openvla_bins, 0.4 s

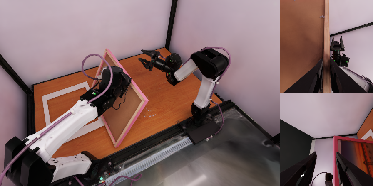R 10 -214 851, -90 -44 1, -35 72 60, 45. L -64 -69 704, 24 -42 87, 45 -75 -48, 15. Camera 782, 0 -65 -76

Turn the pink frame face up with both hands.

101 145 113 128 116 114 133 127 128 128 127 126 127 0
